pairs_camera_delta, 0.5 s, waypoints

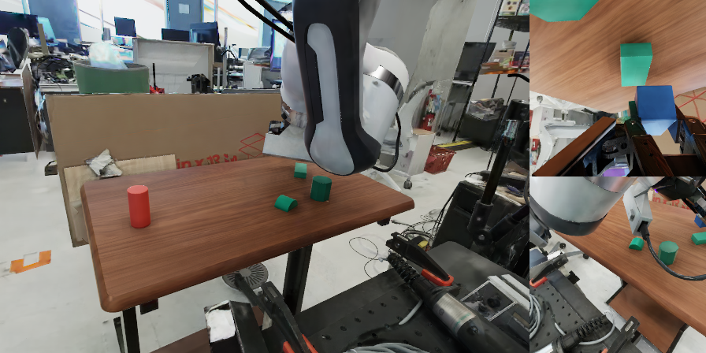R 78 -64 698, 4 36 93, -98 -16 10, 29. Camera 275, 8 -91 -40

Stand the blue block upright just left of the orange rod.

position x=+7 y=-3 z=-10 rotation rx=-1.4 ry=+0.1 rz=-1.4 grip=-29
